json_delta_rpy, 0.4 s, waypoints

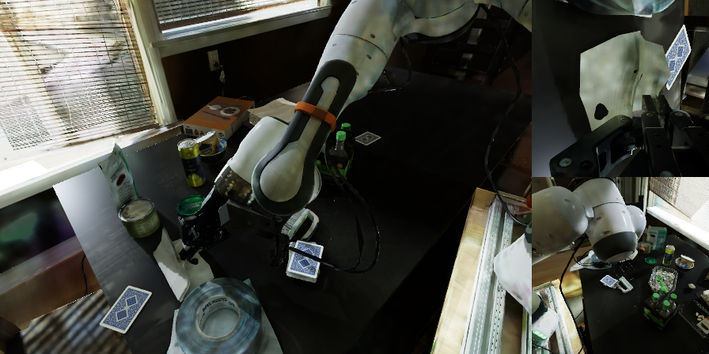R 580 299 61, 30 64 -71, 26 66 71, 8. Camera 193 488 554, 50 -62 -61, -80 -60 -5

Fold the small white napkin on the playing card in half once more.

{"arm": {"position": {"x": -1.8, "y": -3.1, "z": -19.1}, "rotation": {"roll": 2.3, "pitch": -1.3, "yaw": -0.5}, "grip": 0.00}}
